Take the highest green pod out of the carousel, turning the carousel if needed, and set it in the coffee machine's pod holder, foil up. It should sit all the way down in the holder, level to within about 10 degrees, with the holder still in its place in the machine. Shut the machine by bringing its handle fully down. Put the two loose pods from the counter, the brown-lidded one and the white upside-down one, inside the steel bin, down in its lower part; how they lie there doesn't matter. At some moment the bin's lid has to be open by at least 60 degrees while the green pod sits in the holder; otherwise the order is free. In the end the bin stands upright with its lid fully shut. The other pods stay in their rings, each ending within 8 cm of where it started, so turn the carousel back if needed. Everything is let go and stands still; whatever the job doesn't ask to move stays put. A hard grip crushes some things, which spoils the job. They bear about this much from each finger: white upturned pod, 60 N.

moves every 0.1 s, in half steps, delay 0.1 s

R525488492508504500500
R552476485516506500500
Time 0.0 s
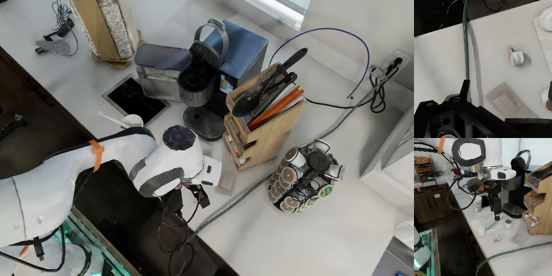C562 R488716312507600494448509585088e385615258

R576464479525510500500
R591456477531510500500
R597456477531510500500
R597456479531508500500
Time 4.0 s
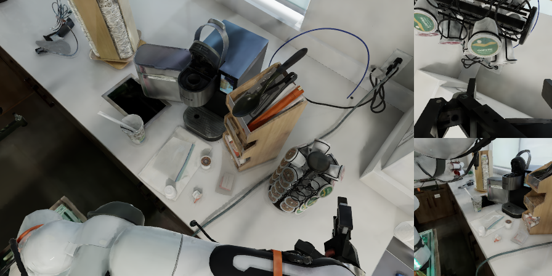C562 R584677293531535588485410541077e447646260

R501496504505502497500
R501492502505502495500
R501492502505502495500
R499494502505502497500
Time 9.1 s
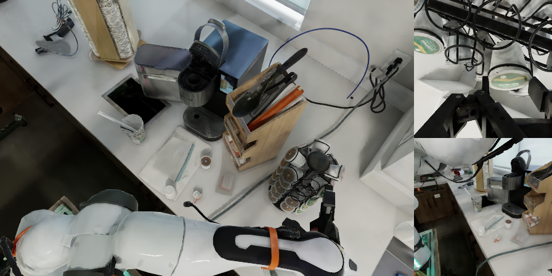C562 R584690306535533588485410540050e445644266

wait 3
R501500496
R502498492
R507492483
R509488475
R511486468
R511484466
R513484466
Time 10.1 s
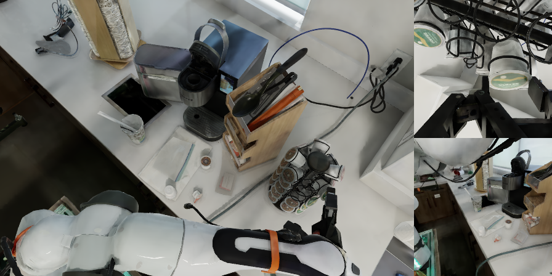C562 R585688303536533587484410541050e445644265

R515486469
R517488469
R519490470
R520490466500498506490
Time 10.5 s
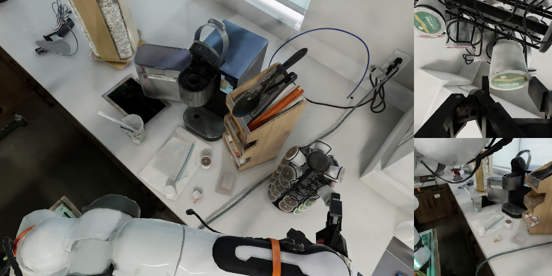C562 R586685298537533587483410541050e446645263

R523488463500498506490
R522486458500498506490
R522484456501496504490
R501474457494494500490
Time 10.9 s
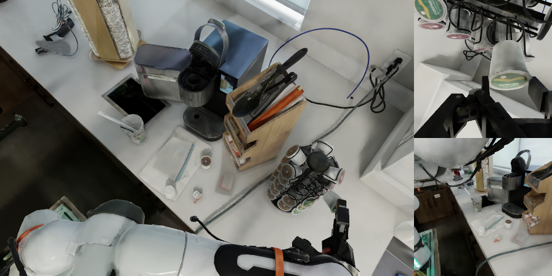C562 R588682292537532587483410540050e447646260

R478464459486492496490
R452458470479490494490
R428450483474488489490
R411446493473488486490
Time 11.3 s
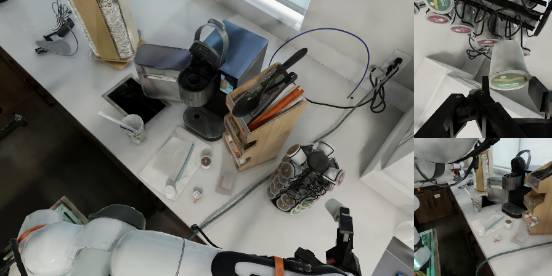C562 R585677287535539585478415548050e445644259

R398450501473488484490
R389458512473490484490
R387466519473490484490
R412482518480494488490
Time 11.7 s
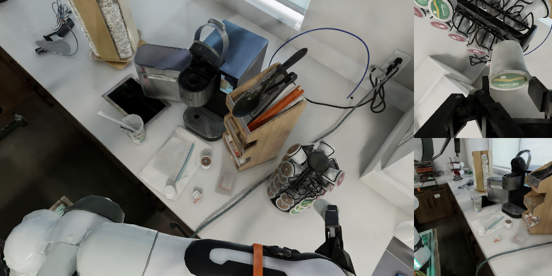C562 R573670287533549581468425558050e435634261

R414490528482494489490
R416498535482494489490
R409500544481494487490
R407498554481494487490
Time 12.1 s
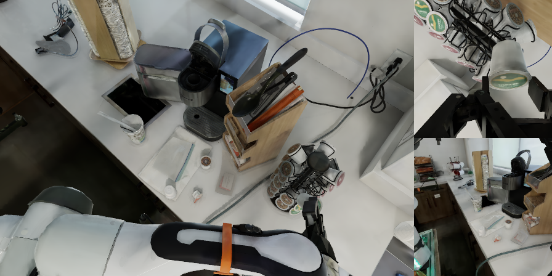C562 R564668291533554578462432563050e424626262

R405496561481494487490
R406496564481492487490
R406498566481492487490
R408500564481492485490
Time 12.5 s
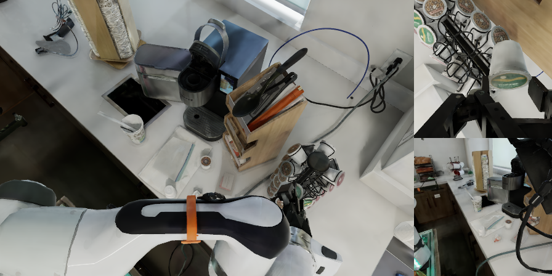C562 R551667302533560573455443568050e410620262

R411500563481494485490
R411500563481494485490
R411500561481494487490
R412498559481494487490
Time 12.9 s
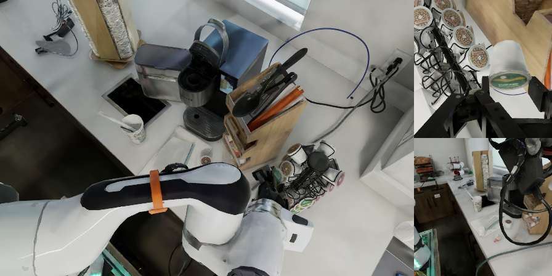C562 R540667312534564568447453571050e398617261

R414498558481494487490
R416496558481496487490
R418496559483496487490
R419496561482498489490
